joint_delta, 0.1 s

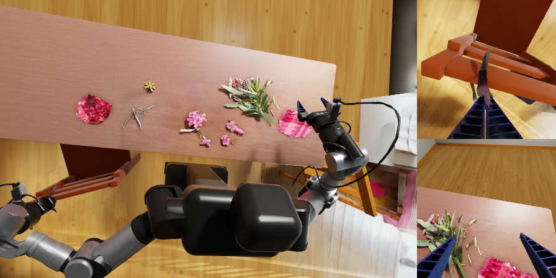R joints -18 -48 -29 -131 -60 91 -81, 438 -329 232, 78 19 -60, 24 -97 0, 103. L joints -125 163 -119 -70 82 91 114, -91 675 77, -1 0 -100, 62 -78 -1, 4. Camera 276 234 1141, -4 -17 -98, 11 -98 16

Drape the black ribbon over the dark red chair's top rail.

L480503500506484507498496
